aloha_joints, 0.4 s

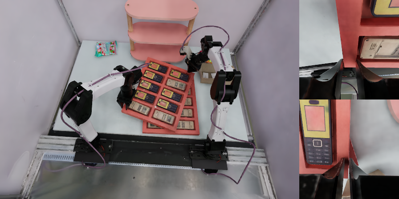R joints 4 132 119 -64 -32 -65, 483 -209 96, 17 54 -83, 96 -29 1, 8. L joints -35 97 72 -67 -2 -18, 208 156 92, -1 4 -100, -28 -96 -4, 22. Camera -199 10 946, 47 1 -88, 6 -100 2
[-0.611, 1.699, 1.256, -1.167, -0.036, -0.320, 0.25, 0.062, 2.300, 2.077, -1.111, -0.556, -1.139, 0.09]

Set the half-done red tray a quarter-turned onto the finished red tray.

[-0.857, 1.702, 1.286, -1.219, 0.063, -0.795, 0.00, 0.016, 2.495, 2.409, -1.391, -0.701, -1.439, 0.00]
